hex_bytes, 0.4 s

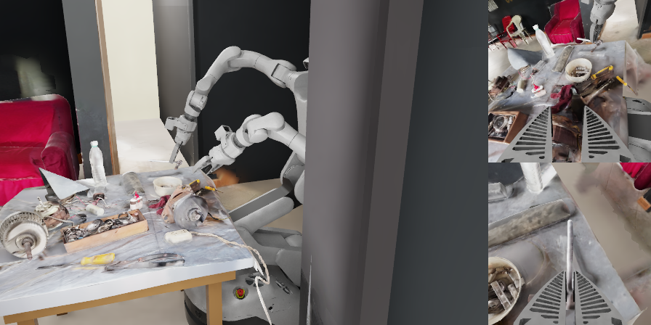R -355 717 2000, -40 91 8, 12 -4 99, 13. L -170 619 1601, -63 65 43, 73 31 61, 56. Base. Camera 800, 0 34 94, 100 0 0

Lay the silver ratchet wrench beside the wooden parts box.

7C672F6EF9308974C1FFF80F80080280080780788B800800800
